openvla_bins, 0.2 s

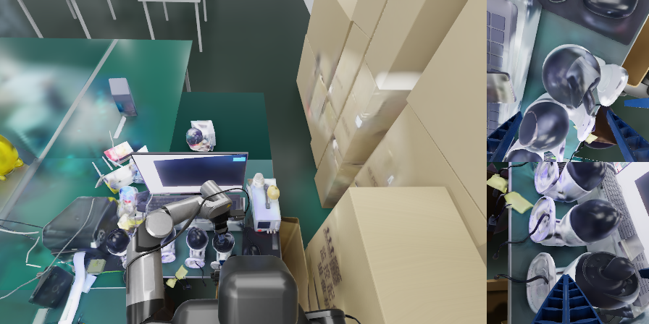R -94 439 1136, -60 -6 80, 13 -99 2, 0. L -110 309 1157, -2 64 77, 33 73 -59, 97. Camera 1294, 3 -63 -77

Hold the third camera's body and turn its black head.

128 128 128 128 128 128 0 80 124 133 129 94 87 248
